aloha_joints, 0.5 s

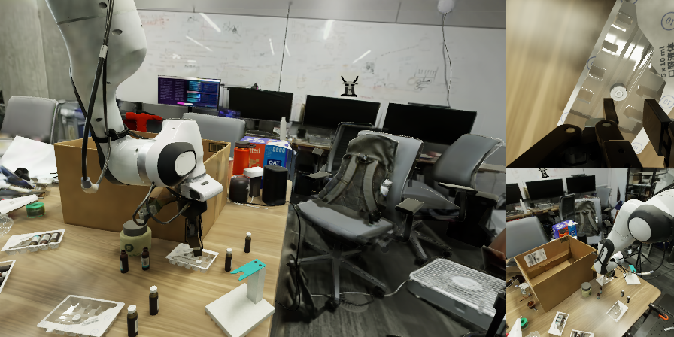R joints 12 40 -16 -120 6 163 64, 585 -71 46, 7 -13 -99, 94 33 2, 22. Camera 27 -302 449, 95 17 -27, 20 -97 9
[0.214, 0.694, -0.287, -2.096, 0.113, 2.850, 1.113, 0.26]

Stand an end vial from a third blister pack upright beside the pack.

[0.508, 0.510, -0.449, -2.369, 0.030, 2.999, 1.268, 0.27]
